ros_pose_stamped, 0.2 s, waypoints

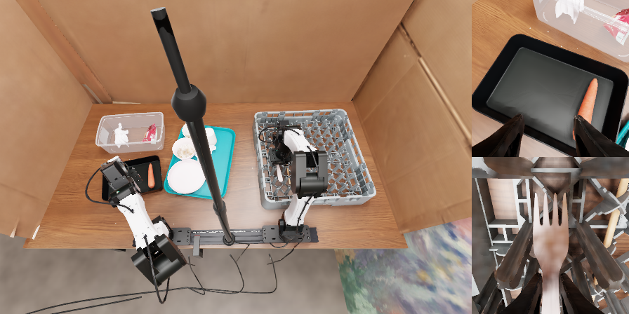R 314 -247 78, -2 2 -100, 3 -100 -2, 12. L 218 407 175, 57 41 -71, 58 -81 0, 42. Camera -158 -20 1018, 48 -3 -88, -3 -100 1
right_pose: {position: {x: 0.3143, y: -0.2466, z: 0.0785}, orientation: {x: -1.000, y: -0.015, z: 0.009, w: 0.008}}
right_gripper: {position: 0.0123}
left_pose: {position: {x: 0.2183, y: 0.4072, z: 0.1749}, orientation: {x: -0.880, y: -0.282, z: -0.363, w: 0.117}}
left_gripper: {position: 0.0420}

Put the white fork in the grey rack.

right_pose: {position: {x: 0.3099, y: -0.2522, z: 0.0725}, orientation: {x: -1.000, y: -0.015, z: 0.022, w: 0.002}}
right_gripper: {position: 0.0273}
left_pose: {position: {x: 0.2183, y: 0.4072, z: 0.1749}, orientation: {x: -0.881, y: -0.281, z: -0.363, w: 0.117}}
left_gripper: {position: 0.0416}
